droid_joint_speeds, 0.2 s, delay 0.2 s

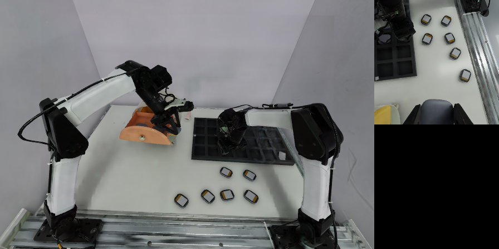R joints 30 116 83 -50 3 7, 355 -205 46, 12 2 -99, -39 92 -3, 66. L joints -40 118 127 -82 34 54, 274 47 263, -17 -57 -80, -98 20 6, 40. Camera -174 2 672, 75 1 -66, 2 -100 2

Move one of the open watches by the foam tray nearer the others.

[0.08, -0.18, -0.30, 0.13, -0.06, -0.26, 0.31, -0.27, -0.26, -0.64, 0.43, -0.04, -0.07, 0.63]
